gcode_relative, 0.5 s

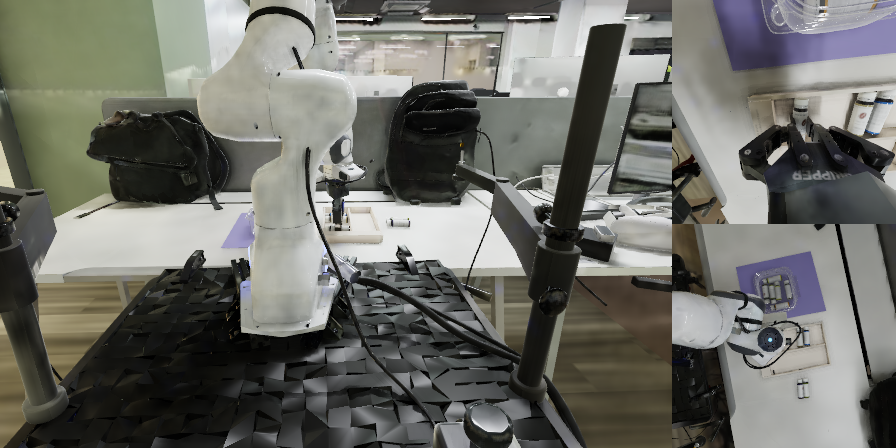R 464 -122 19, 0 0 -100, 99 -13 0, 23. Camera -641 -68 443, 94 -4 -35, -4 -100 0

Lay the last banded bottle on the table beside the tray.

G91 G1 X0.2 Y-1.6 Z52.6 A0.0 B0.0 C0.0 S0.3
